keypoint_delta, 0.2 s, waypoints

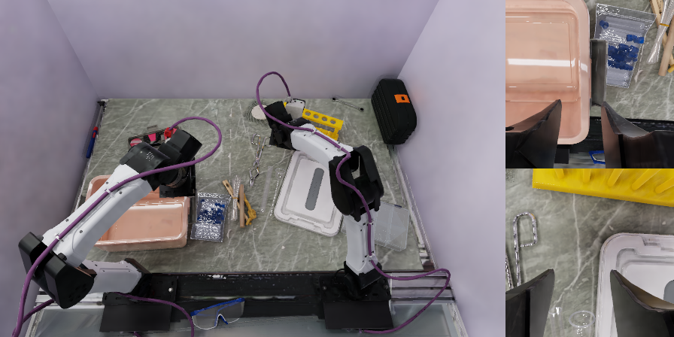R 138 874 640, 23 73 64, 96 -6 -28, 55. L -176 755 381, -3 91 42, 100 1 6, 40. Camera 965, 2 86 52, 100 -2 0

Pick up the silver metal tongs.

R463500470490470527499479525 L501500500494500501503499501
